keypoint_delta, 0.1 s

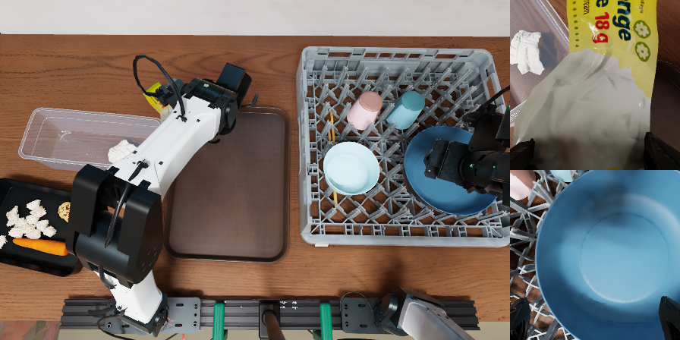R 370 575 212, 12 91 40, 95 0 -30, 80. L -161 660 335, -54 78 32, 64 13 76, 59. Camera 792, 0 94 33, 100 0 0

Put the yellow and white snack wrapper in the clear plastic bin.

R500500500504500498495500501 L471429475488502471545521528
